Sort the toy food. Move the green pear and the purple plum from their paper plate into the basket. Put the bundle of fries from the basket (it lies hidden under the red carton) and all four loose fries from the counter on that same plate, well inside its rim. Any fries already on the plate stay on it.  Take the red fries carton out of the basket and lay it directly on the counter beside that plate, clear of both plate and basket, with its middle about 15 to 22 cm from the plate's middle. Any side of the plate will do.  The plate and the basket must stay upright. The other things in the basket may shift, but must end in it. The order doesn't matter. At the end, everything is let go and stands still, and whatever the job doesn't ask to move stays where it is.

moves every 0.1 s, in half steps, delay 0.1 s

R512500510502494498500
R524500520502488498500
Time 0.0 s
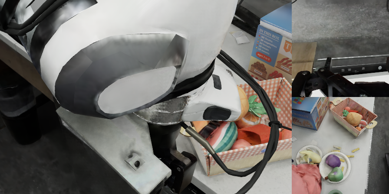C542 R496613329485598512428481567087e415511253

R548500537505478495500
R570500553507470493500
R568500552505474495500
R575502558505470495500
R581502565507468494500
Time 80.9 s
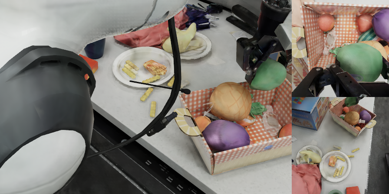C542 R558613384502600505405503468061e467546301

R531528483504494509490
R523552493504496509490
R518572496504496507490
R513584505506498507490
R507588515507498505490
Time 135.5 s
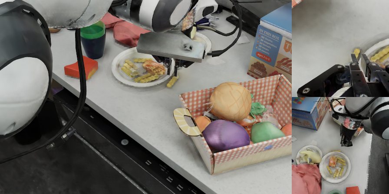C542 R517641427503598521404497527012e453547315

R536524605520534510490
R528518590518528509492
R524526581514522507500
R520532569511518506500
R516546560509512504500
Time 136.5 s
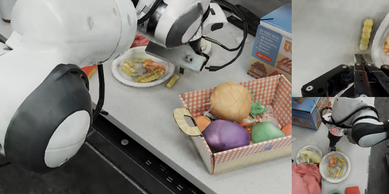C542 R524654443503595530411489545000e458569324

R482508500493500506500
R474500491489498508500
R470498484487498509500
R469498478486498509500
R470498473486500509500
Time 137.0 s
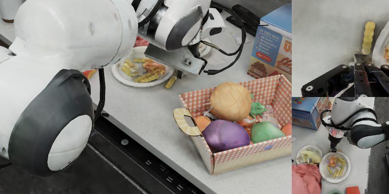C542 R523657441501596527411488545000e458571324

R469496469486500509500
R471496465487500507500
R470498461489500506500
R473498467491500504500
R476496474493500504500
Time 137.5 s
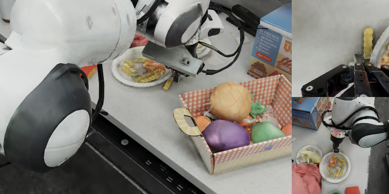C542 R520657437498597522412488545000e458569324

R482474483495500503500
R487452488
R484438471492492500514
R476430452485484497512
R468436433480474494523
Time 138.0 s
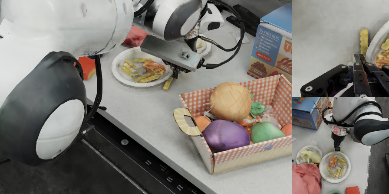C542 R519651436498598521411489544007e457563322

R463442420478468490514
R464456422480470490518
R467468429480474492510
R474482444485482497505
R481492459489488498500
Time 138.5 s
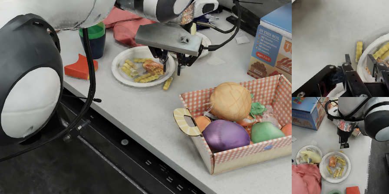C542 R515641427501599513405497532032e453552318

R488498472492492500500
R492502479494492499500
R495500485494494499500
R495500487494494499500
R496498491496496501500
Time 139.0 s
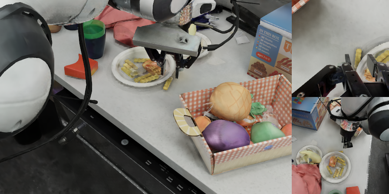C542 R514641424502599510404498530032e452549317

R494496493
R495496497
R496498499
hold
hold
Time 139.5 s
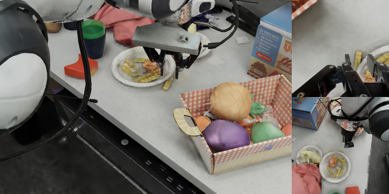C542 R514640422502600509404499528032e451548317

hold
hold
hold
hold
hold
hold
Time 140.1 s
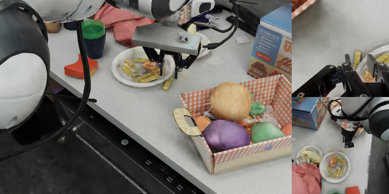C542 R513640422501600509404498528032e451548317

hold
R493526504504506501495
R485552505506512501495
R485568505508512500500
R489574506506510499500
R495554507506508499500
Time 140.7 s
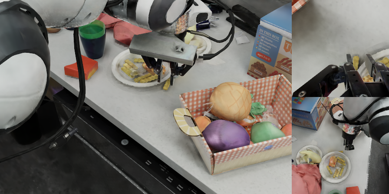C542 R511647422499599510405496530027e451548317

R500546510504508497500
R502540512504508497500
R505536513504508497500
R508528521505506497500
R510518529505504497500
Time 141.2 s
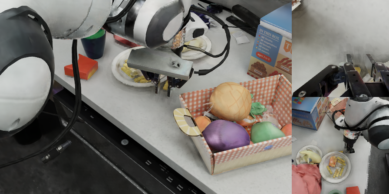C542 R510654421499599510405496531027e452550318

R512510530504504497500
R515506534504500497500
R518506537504496497500
R517508533
R518510529502490500500
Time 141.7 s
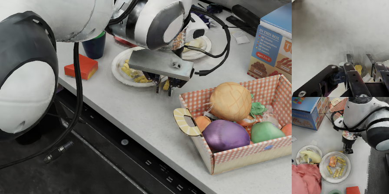C542 R511655423500599512405496530027e452552319

R517510525502484500500
R517508523502486500500
R514506520502492500500
R511506516
R509504514
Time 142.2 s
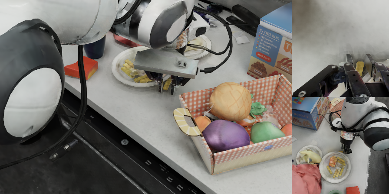C542 R513656425500599512403497524027e453554320

R509504514500498502473
R509504514500498502473
R509504513502500500476
R508506509502500500485
R505506503500500498489
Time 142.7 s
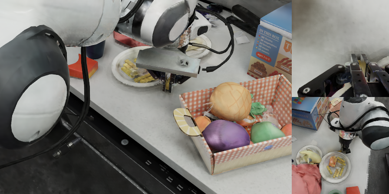C542 R513656427499599513403496523011e454556320

R502506500500500498489
R500506498498500498489
R499506496
R499506496
R499506496
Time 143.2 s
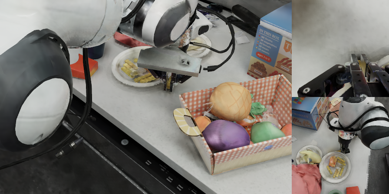C542 R514656427499599513403496523011e455557320

R499506496
R499504496
R499504496
R499504496
R499504496
R499504496
R499504496
R499504496
R499504496
R514500491
R531496483
R533480481500508500490
R533464481500516500490
R513438491502530500490
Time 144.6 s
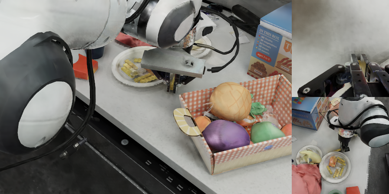C542 R517656425499599512403496525011e455557320

R492412500502542502490
R463416518502550502490
R441430530502554502490
R423452542504554501490
R416472548505554503490
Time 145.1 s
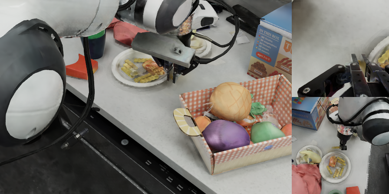C542 R515648428502599513413495549011e453554320

R433478534505542503490
R438480535505542503490
R439480539507544503490
R452480534507538503490
R444480544507540503490
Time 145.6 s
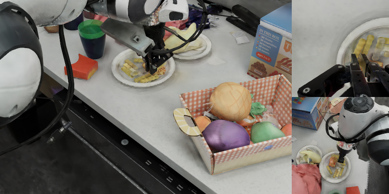C542 R501647436505599512429495570011e446554324

R439482551509544502490
R450482547509538502490
R449484549509540502490
R457484548509540502490
R466484542509536502490
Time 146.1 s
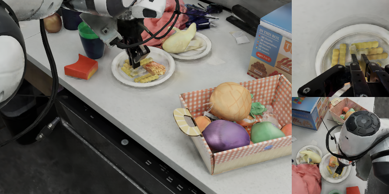C542 R490648442507599511446494584011e440555327

R473492536507528503490
R478496531507520503490
R483498526505516503490
R490498522505512503490
R495498517505508503490
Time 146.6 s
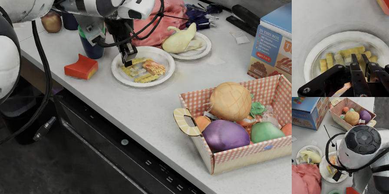C542 R486650447509599511458493591011e438558330

R497498515505506503490
R498498513505504503490
R498500513505504503490
R498504511505504503490
R498502511505504503490
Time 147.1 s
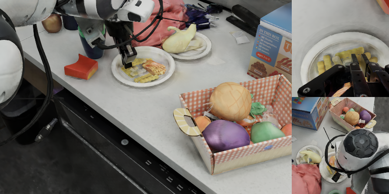C542 R486652448509599511459493591011e438560331

R498500511505504503490
R498498511505504503514
R498496511507504503511
R498494509507504503511
R498488511507504503500
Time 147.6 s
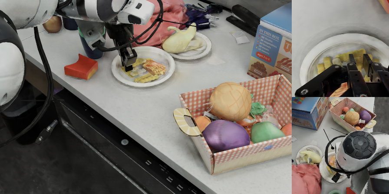C542 R486654447509599511459494591020e438561331

R496486511507504503500
R495486507
R497488505
R498490500
R499492496
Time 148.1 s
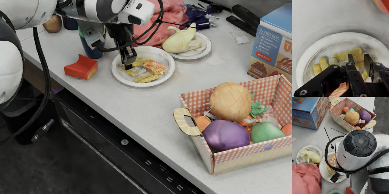C542 R486653449508599514461490592022e437561331

R499494496
R499496494
R499500494
R499502494
R499502494
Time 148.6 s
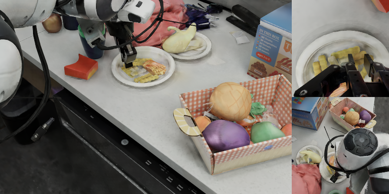C542 R486652450508599514461490592022e437561331

R499502494
R499500494
hold
hold
hold
hold
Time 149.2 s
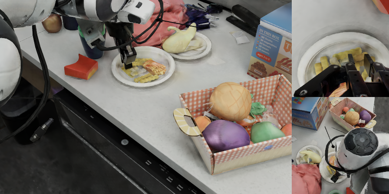C542 R485652449508599514461490592022e437560331

hold
hold
R497476496
R496450493
R489420467500498500509
R482400440498498500509
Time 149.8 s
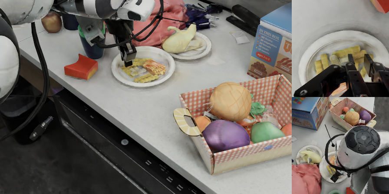C542 R486649449508599515462489592023e437557330

R477408415496498501525
R473426397494498499518
R472446391494498499516
R474460391495496497525
R479464394497496496517
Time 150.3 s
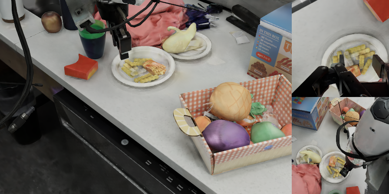C542 R482634437507599514463489592051e433541320

R481466398499496496515
R487474425499496494506
R488474433499494494514
R492478442499494494515
R496480450501494494512
